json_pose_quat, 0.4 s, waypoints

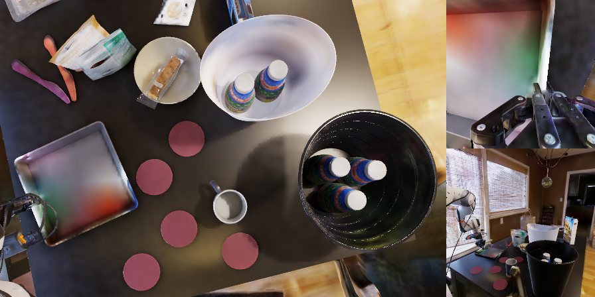R 483 398 24, 14 -32 -94, -35 87 -35, 6. Camera 519 -25 1153, 8 -3 -100, -2 -100 3
{"arm": {"position": [0.483, 0.398, 0.024], "rotation": [0.038, -0.190, 0.965, -0.176], "gripper": 0.006}}

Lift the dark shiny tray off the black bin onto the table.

{"arm": {"position": [0.482, 0.395, 0.025], "rotation": [0.037, -0.190, 0.964, -0.180], "gripper": 0.000}}
